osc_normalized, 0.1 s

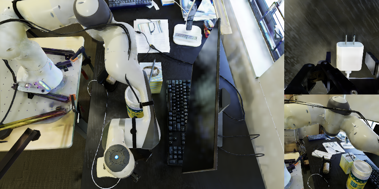R 379 -465 19, 0 -1 -100, 75 -66 0, 63. Camera 442 -538 880, 3 45 -89, 100 -7 0

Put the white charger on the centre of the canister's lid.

[0.000, 0.000, 0.000, 0.000, 0.000, 0.000, 0.52]
